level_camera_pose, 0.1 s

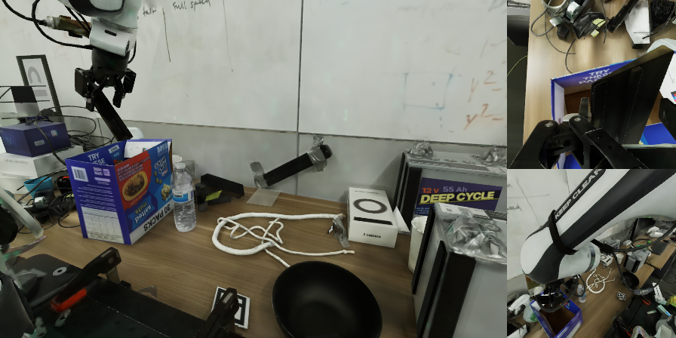R -393 60 670, -46 86 23, 43 -1 90, 67. Camera 416, -1 34 94, 100 3 0
R402515417454586523543499590067

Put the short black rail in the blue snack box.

R398514420451583526546499589027
